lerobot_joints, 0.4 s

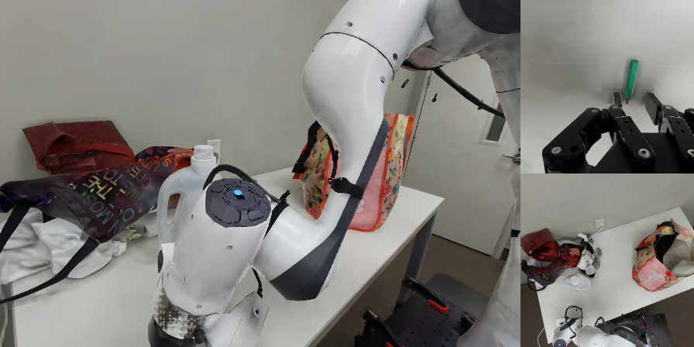R joints 32 32 22 -123 -71 161 80, 332 517 14, 30 20 -93, -56 83 0, 36. Camera 35 579 440, 74 -60 -32, -61 -79 7
{"j1.pos": 31.9, "j2.pos": 32.0, "j3.pos": 22.4, "j4.pos": -122.5, "j5.pos": -70.8, "j6.pos": 161.1, "j7.pos": 80.2, "grip.pos": 40}

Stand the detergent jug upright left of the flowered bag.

{"j1.pos": 32.1, "j2.pos": 32.0, "j3.pos": 22.2, "j4.pos": -122.0, "j5.pos": -71.7, "j6.pos": 161.8, "j7.pos": 80.7, "grip.pos": 41}
